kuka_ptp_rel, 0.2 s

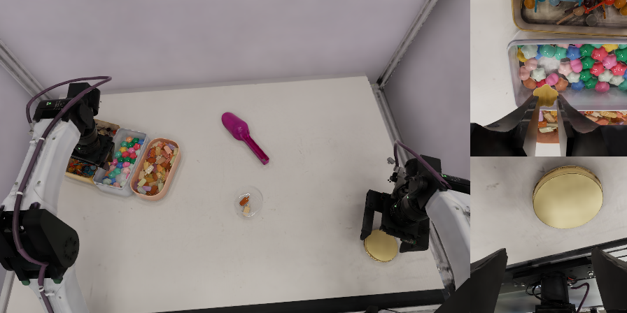R joints -20 87 59 -64 1 2, 198 -378 76, -2 0 -100, -40 -92 0, 89. L joints -2 128 122 -75 -19 -70, 451 318 112, 9 31 -95, 95 -32 -1, 19. Camera 71 -19 826, 46 -2 -89, -8 -100 -2

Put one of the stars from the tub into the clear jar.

R: GRIP(89.6)
L: PTP_REL {A1 -0.39, A2 -0.40, A3 -0.49, A4 0.30, A5 0.07, A6 0.45}
L: GRIP(0.0)
